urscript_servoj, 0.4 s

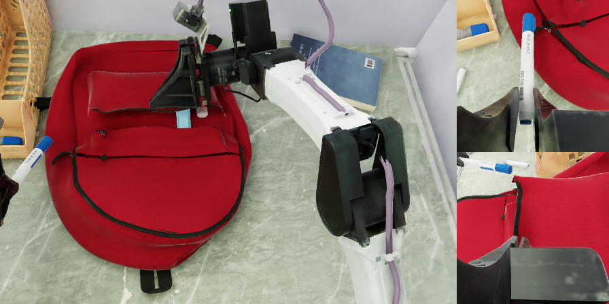R joints 18 144 121 -17 -78 -15, 471 23 136, -15 98 -14, 91 8 -40, 4. L joints -11 58 36 -11 6 2, 305 229 145, 79 -26 -55, -28 -96 5, 14. Camera 5 -4 760, 50 -12 -86, -5 -99 12
servoj([0.3194, 2.5134, 2.1039, -0.2981, -1.3596, -0.2692]) # right
rq_move(244) # right
servoj([-0.1886, 1.0177, 0.6216, -0.1913, 0.1064, 0.0263]) # left
rq_move(212) # left

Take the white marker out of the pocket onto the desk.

rq_move(255) # right
servoj([0.1153, 1.0221, 0.4274, 0.0756, 0.5283, 0.2505]) # left
rq_move(255) # left
